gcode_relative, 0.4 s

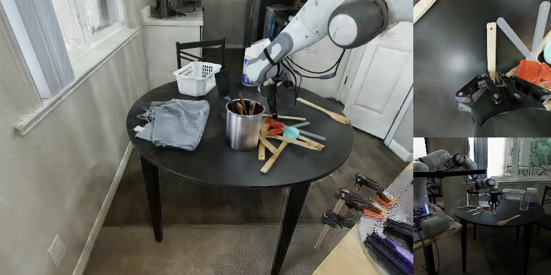R 658 -218 14, -25 -23 -94, -68 74 0, 22. Camera 70 647 551, 65 -51 -56, -61 -79 1

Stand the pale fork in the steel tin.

G91 G1 X-0.1 Y0.5 Z1.4 A-0.1 B0.0 C-0.1 S0.4
